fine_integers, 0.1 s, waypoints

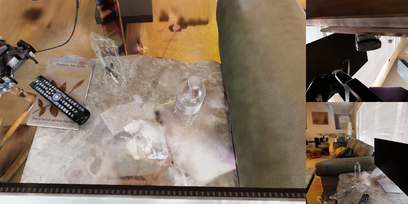R 412 -207 43, 63 77 10, -78 62 10, 79. Camera 806 152 575, -46 2 -89, 4 100 0
41221,-20686,4281,-5834,14053,8044,7862

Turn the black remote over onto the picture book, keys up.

40831,-21567,4778,-5684,14189,8081,7794
